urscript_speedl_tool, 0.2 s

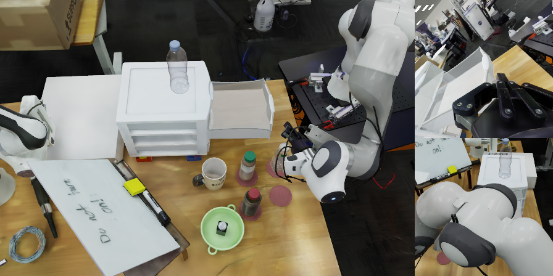R 291 1030 669, -20 32 93, 80 60 -3, 1. Camera 1255, 0 86 52, 100 0 0

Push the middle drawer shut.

speedl(in_tool([0.044, 0.072, 0.098, 0.59, -0.45, 0.39]), a=5)
rq_move(254)
